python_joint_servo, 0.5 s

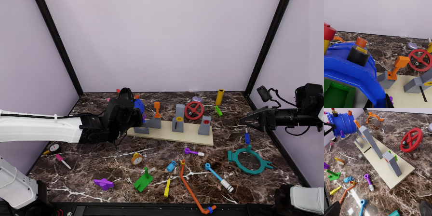R joints -13 66 53 -54 -59 -39, 263 -329 214, 45 76 -46, 68 -63 -38, 95. L joints -58 88 55 4 -40 -34, 320 98 197, 90 -23 -38, -14 -96 23, 14. Camera -173 -25 634, 76 3 -65, 2 -100 -2
right.servo_j([-0.229, 1.147, 0.928, -0.939, -1.038, -0.672])
right.gripper.move(0.095)
left.servo_j([-1.006, 1.531, 0.960, 0.067, -0.695, -0.585])
left.gripper.move(0.014)

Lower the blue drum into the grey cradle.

left.servo_j([-1.054, 1.882, 0.865, 0.959, -0.876, -0.473])
left.gripper.move(0.000)
